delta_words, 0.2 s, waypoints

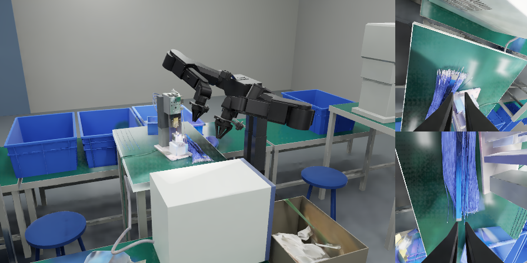R -18 607 1854, -32 94 -12, -88 -34 -32, 9. L 102 589 1545, -35 93 -14, -70 -36 -62, 15. Camera 739, 0 34 94, 100 0 0

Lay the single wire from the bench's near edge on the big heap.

R up 2 away 3 tipaway 0 close 1 L right 0 open 1
